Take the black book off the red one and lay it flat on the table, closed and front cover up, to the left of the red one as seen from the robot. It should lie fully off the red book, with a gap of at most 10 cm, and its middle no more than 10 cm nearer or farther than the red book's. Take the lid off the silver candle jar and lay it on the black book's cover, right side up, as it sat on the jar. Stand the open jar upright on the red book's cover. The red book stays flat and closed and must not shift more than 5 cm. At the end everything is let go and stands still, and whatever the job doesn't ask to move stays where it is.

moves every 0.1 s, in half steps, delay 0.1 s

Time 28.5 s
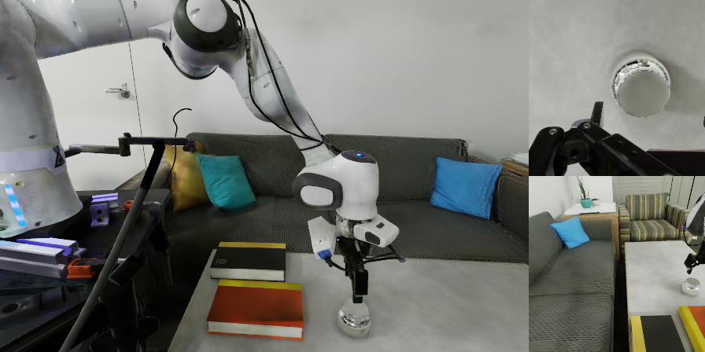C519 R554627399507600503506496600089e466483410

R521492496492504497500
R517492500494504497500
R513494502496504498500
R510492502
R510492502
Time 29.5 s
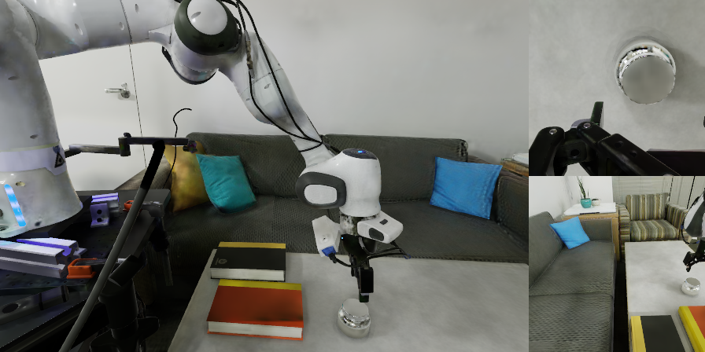C519 R557626398509600499508500600089e465485411

R496502498
R496500498
hold
hold
hold
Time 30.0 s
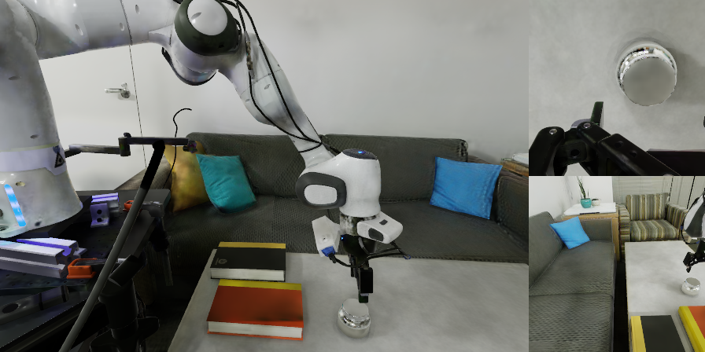C519 R557627398509600499508500600089e465486411

hold
R500526503
R498552504
R500576506500500500492
R500592506501500499492
R504574504501500499493
R508556503
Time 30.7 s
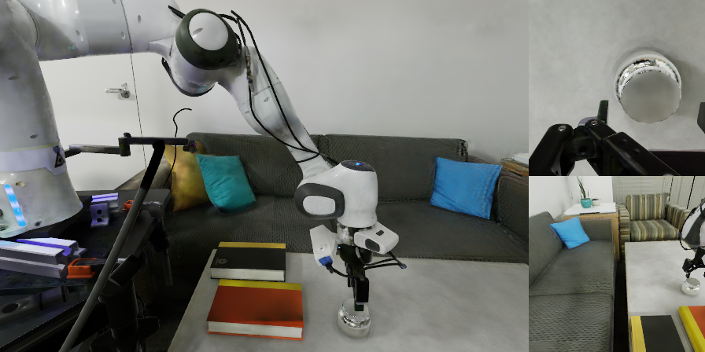C519 R555635398507600498508501600081e465492411

R514540503
R515530505
R514528503
R510522502e503522475
R507516502e505514479
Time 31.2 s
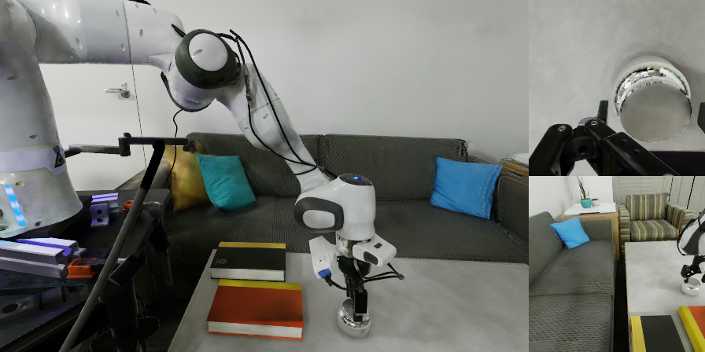C519 R556642399507600498507501600081e464500408

R507510502
R508504503
R507504504
R506504506
R504504504
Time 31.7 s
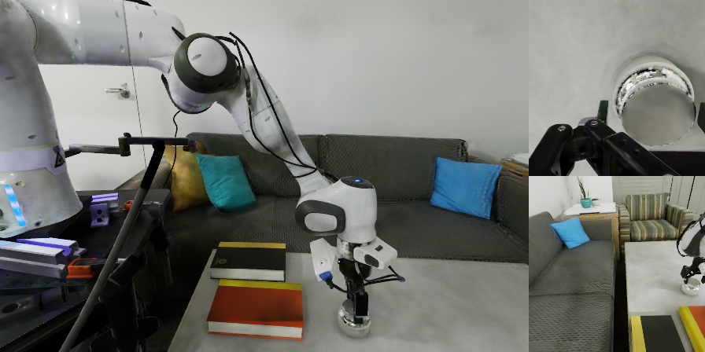C519 R556643399507600499507501600081e464501407

R504502502
R504502499500500497460
R501502499499500499460
R500502500499500499460
R500502500500500500460
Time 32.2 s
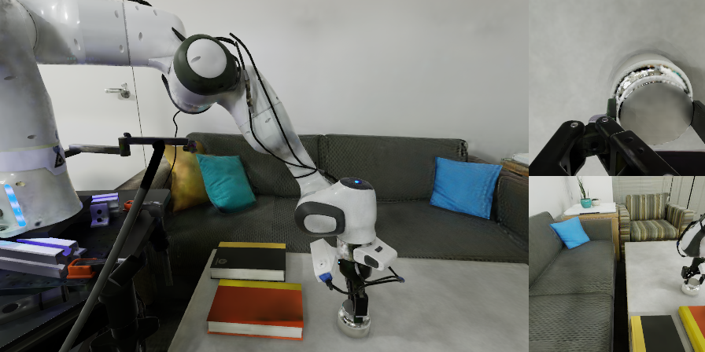C519 R557643399508600500508500600064e465501406

R496494498500500500460
R493488498500500500460
R490478498500500500460
R487470498
R482456498e513434507
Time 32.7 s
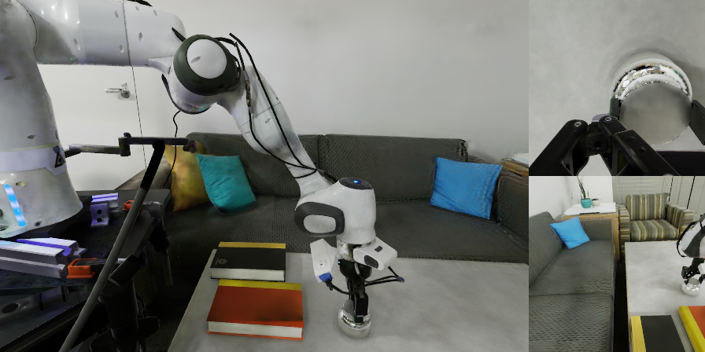C519 R557643399509600499508500600064e465501406

R480442500e512418510
R479446501
R477456499
R477468499
R476478498
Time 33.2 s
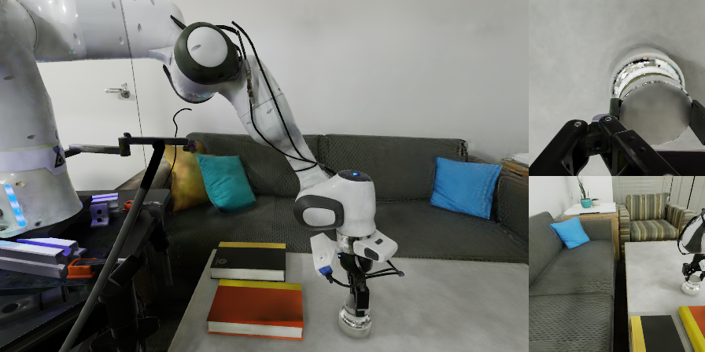C519 R557639399511599499509500600064e466496407

R477482497
R480482497
R482484498
R482490495
R483496494
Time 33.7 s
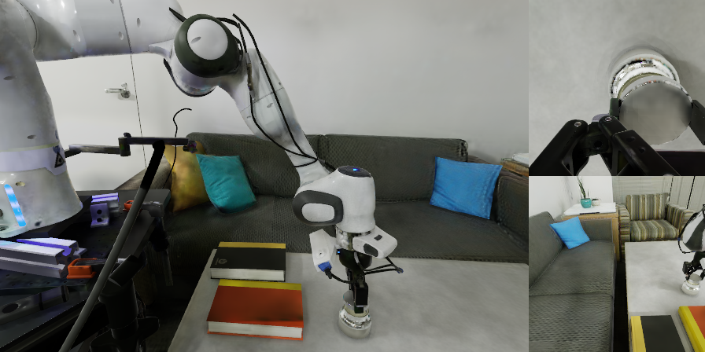C519 R556636399510600500508499600064e466492407

R487502495
R493506496
R499506499
R503504500
R504502502
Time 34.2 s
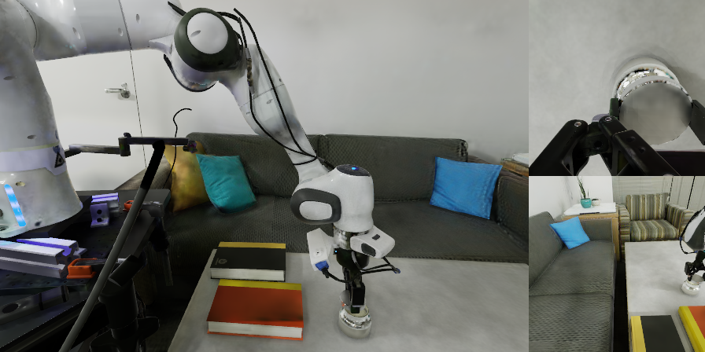C519 R554636398508600500508500600064e466490407

R506502503
R506502503
R506502503
R504502502
R506502500
R506502500
R504504499
R501504499
R500506497
R500506497
R484504515
R467504535
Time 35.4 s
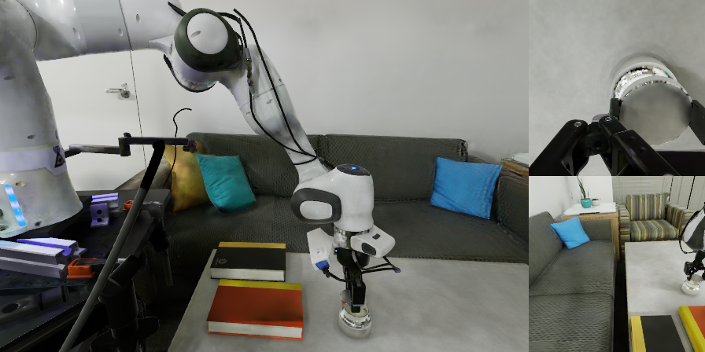C519 R554636399508600500507500600064e466490408

R449502554
R433500566
R425494572
R420486570
R419478569
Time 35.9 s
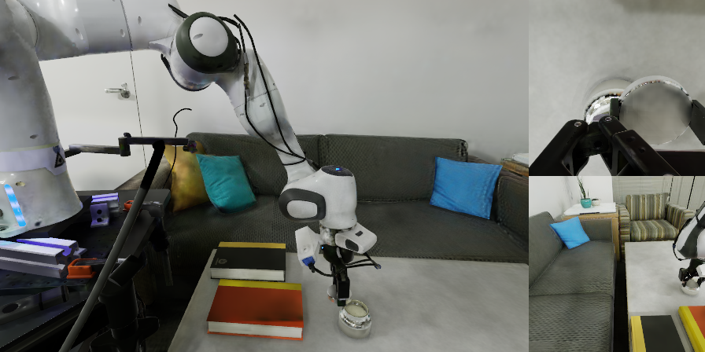C519 R546639410509600499506500600064e463489414

R418474564
R416472563
R416472563
R416472563
R416474563
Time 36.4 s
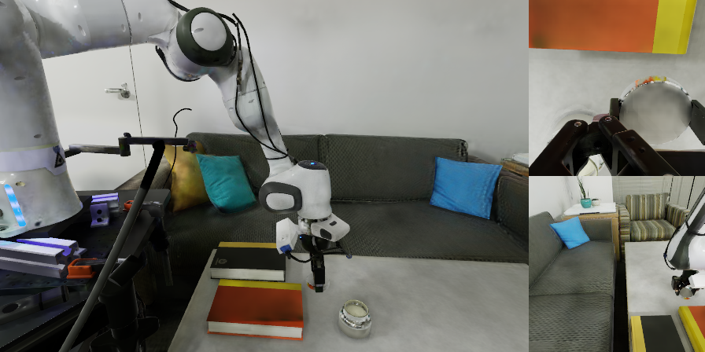C519 R535639422509600500506500600064e460485422

R416474563
R416474563
R416474563
R418474564
R419474563
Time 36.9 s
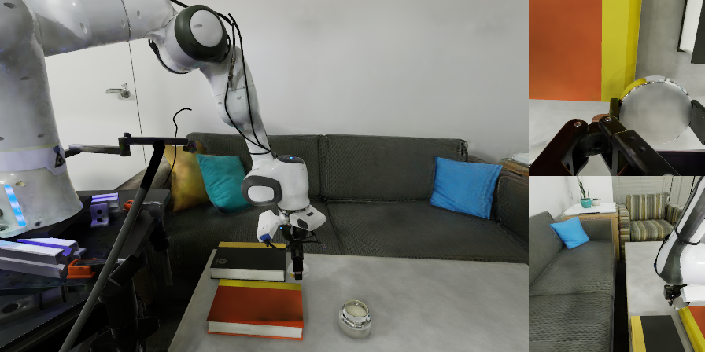C519 R523639435509600500506500600064e455482430

R419474563
R419474560
R419474560
R419474560
R421474562
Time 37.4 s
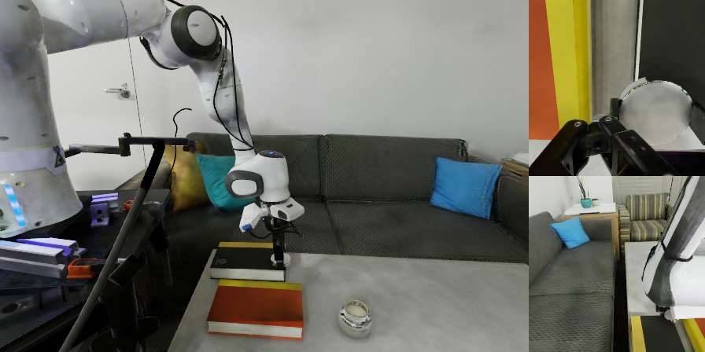C519 R510639447508600500506500600064e448480437

R422476560
R426478556
R441478540
R454490527
R467500515
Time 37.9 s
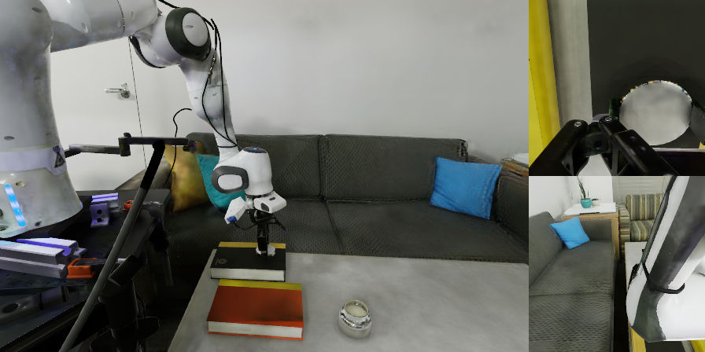C519 R499639459508600500506500600064e441479444

R474508508
R477514505
R483518502
R490520504
R494520506
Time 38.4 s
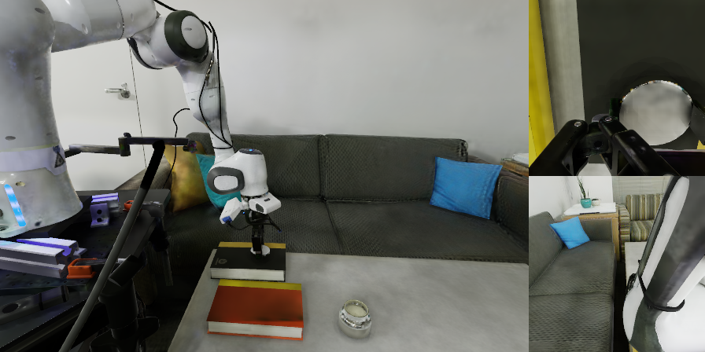C519 R495641460507600499506500600064e439480445

R497514506
R498516507
R498516507
R498514507
R497510506
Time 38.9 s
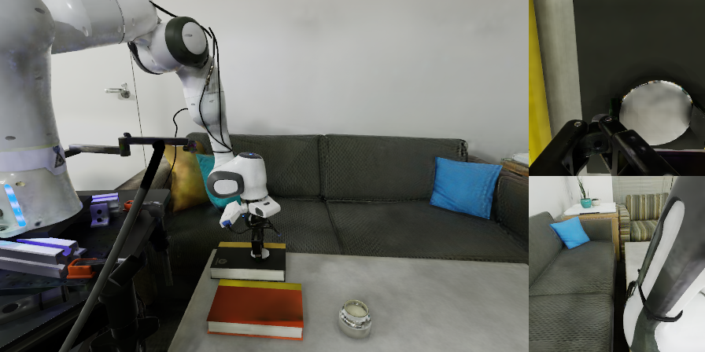C519 R495644460507600499506500600064e439483445

R497506506
R497504506
R497504506
R497504506
R497504506
R496504504
R496504504
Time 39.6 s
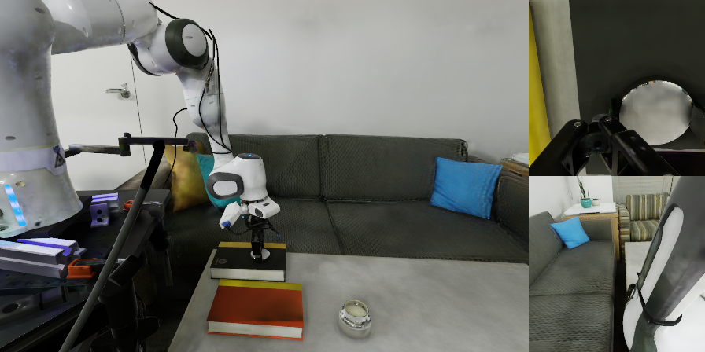C519 R495645461508600499507500600064e439484445

R496504504
R494504503
R494504503
R494504503
R494504503
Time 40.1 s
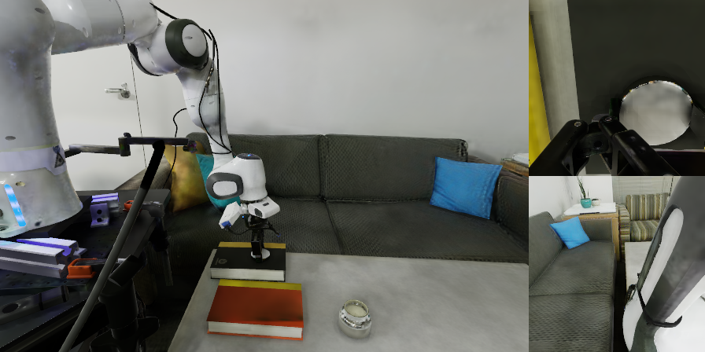C519 R495645461509600499508500600064e439484446

R494504503
R494504503500500500526
R494504503500500500526
R494504503499500501526
R497502500499500501518
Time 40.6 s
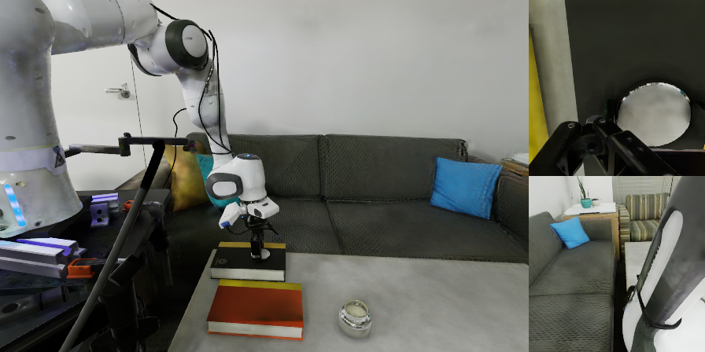C519 R494646462509600500508500600081e439484446

R503464497500500500509
R509428495
R526404475
R537386454
R547402433
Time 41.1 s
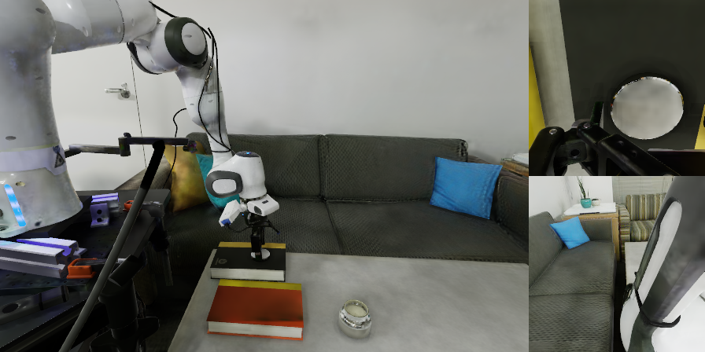C519 R498640462511599500509499600089e440481445

R552426418498498507500
R543450420500498508500
R544466419500496508500
R546472423500494508500
R540474435500494508500
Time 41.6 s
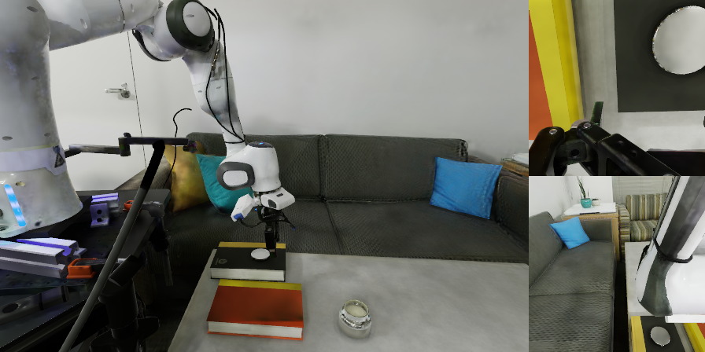C519 R509633449512599499511500599089e446475440

R547472436500494508500
R554472438501492507500
R551472443503492509500
R555474439503492509500
R558476434503494509500
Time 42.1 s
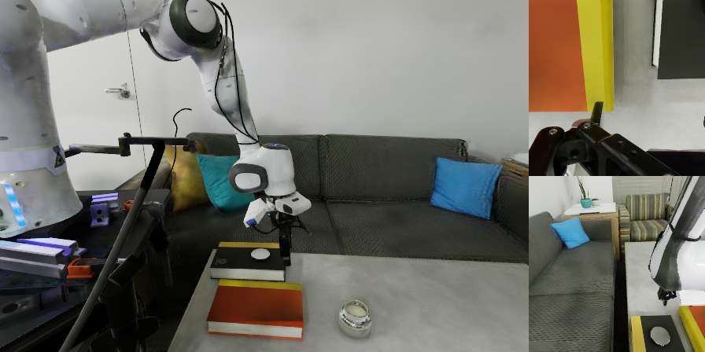C519 R518632438511599498511501599089e451475434

R555476439503494506500
R557478438503494506500
R558480434503492506500
R552484439501492507500
R557486435501492507500
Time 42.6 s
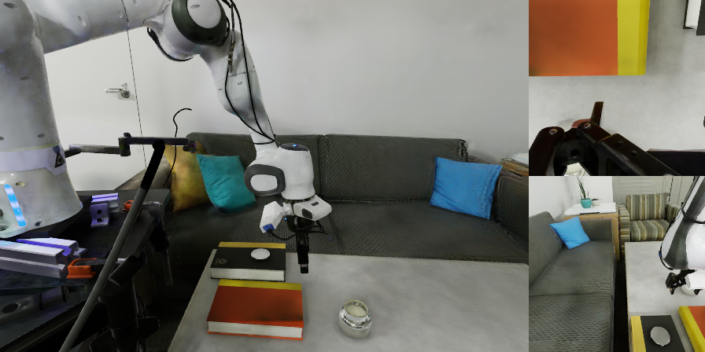C519 R529630428511599499511500599089e456475427

R563488432500492506500
R557492438501492504500
R560494432501494504500
R563494429501494504500
R558494434500494506500
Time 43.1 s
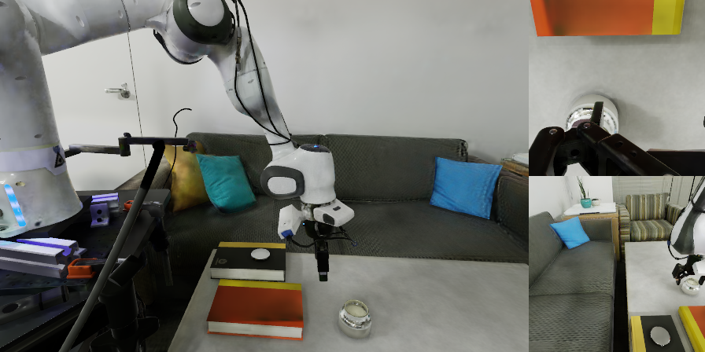C519 R539628417510599499511500599089e461476421

R558494434500492506500
R555494439500492506500
R549496445500492503500
R542496449500492503500
R529498461498492504500
